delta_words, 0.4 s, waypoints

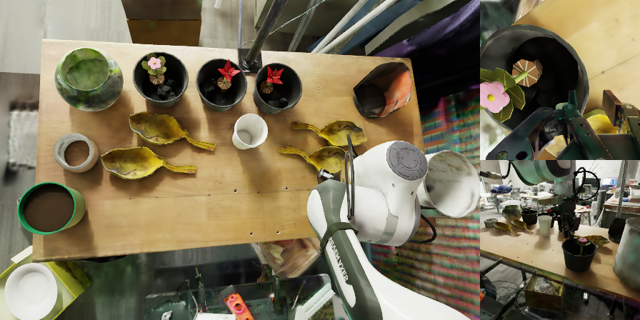R 413 737 50, 15 99 -8, -87 17 46, 30. Camera 842, 20 97 16, 98 -21 0

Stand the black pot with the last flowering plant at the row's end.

R right 4 down 25 near 6 tipaway 0 close 1
